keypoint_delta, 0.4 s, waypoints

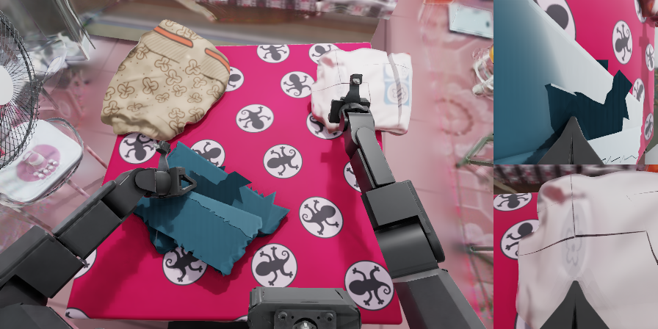R 276 761 602, 3 53 85, 100 1 -4, 0. L -151 784 347, 65 71 28, 76 -64 -13, 0. Camera 849, -1 89 46, 100 1 0

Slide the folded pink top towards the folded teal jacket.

R456513469481508493481508497 L484516495491510499490509497
